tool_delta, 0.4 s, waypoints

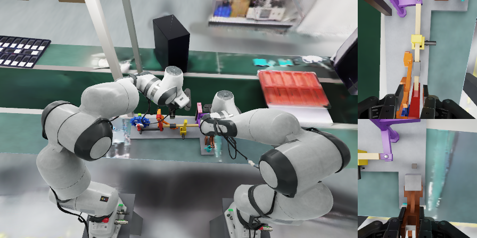R 220 1012 534, 1 100 -1, 100 -1 4, 24. L -16 949 619, -2 100 1, 2 1 -100, 34. Camera 1185, 2 85 53, 100 -2 0

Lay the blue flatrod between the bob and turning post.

R501499506501502502476 L372532443504500525501
